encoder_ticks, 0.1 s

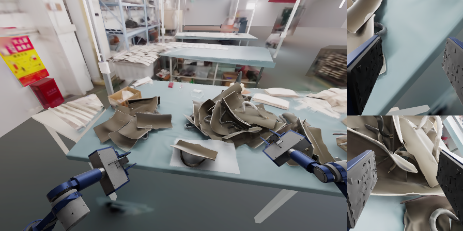R joints -99 47 104 -116 30 44 -31, 635 -495 220, 92 -7 -38, 24 -68 69, 49. L joints -85 -78 147 -137 27 81 13, 501 199 199, 74 -28 -62, -65 -52 -55, 49. Torso joints 600. Base. Camera 114 2 753, 79 0 -61, 0 -100 1
922,2579,3231,726,2387,2543,1700,49,1079,1163,3725,484,2359,2972,2191,49,600,0,0,2048

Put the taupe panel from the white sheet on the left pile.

922,2579,3231,726,2387,2543,1700,49,1079,1164,3725,484,2359,2972,2191,48,600,10,2,2048
